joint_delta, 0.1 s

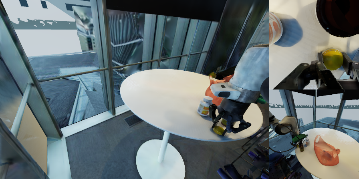R joints 57 5 -45 -158 9 160 -80, 383 67 17, 0 0 -100, -100 10 0, 39. Camera 303 562 392, 74 -47 -49, -53 -85 2

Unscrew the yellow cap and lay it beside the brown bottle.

R501503501502501501500461
